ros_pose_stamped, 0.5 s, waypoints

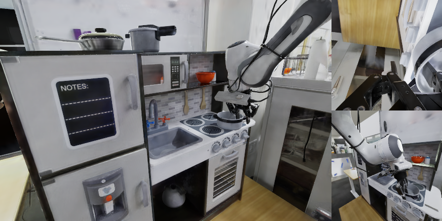R 552 -341 58, 1 -31 -95, 100 9 -2, 44. Camera 157 332 342, 80 -51 -30, -55 -84 -4
pose: {position: {x: 0.5516, y: -0.3407, z: 0.0580}, orientation: {x: 0.664, y: 0.731, z: -0.113, w: 0.111}}
gripper: {position: 0.0439}

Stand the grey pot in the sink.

pose: {position: {x: 0.5633, y: -0.3483, z: 0.0474}, orientation: {x: 0.666, y: 0.726, z: -0.115, w: 0.126}}
gripper: {position: 0.0442}
